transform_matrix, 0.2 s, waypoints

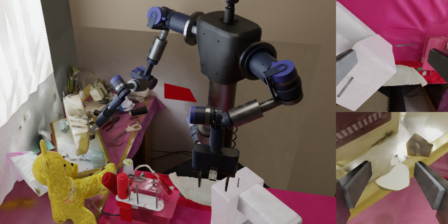R 500 -396 102, 42 -46 -79, -74 -67 0, 52. L 410 486 334, 0 1 -100, 69 -73 -1, 90. Camera 1116 1241 1359, -46 -69 -56, -83 56 0
right matrix: 0.524 -0.743 0.416 0.500 -0.586 -0.669 -0.458 -0.396 0.619 -0.004 -0.786 0.102; gripper: 0.052
left matrix: 0.728 0.685 0.002 0.410 0.685 -0.728 0.011 0.486 0.009 -0.007 -1.000 0.334; gripper: 0.090

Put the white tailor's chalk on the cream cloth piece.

right matrix: 0.525 -0.744 0.413 0.500 -0.583 -0.668 -0.463 -0.396 0.620 0.003 -0.784 0.102; gripper: 0.047
left matrix: 0.728 0.685 0.003 0.410 0.685 -0.728 0.011 0.486 0.009 -0.006 -1.000 0.334
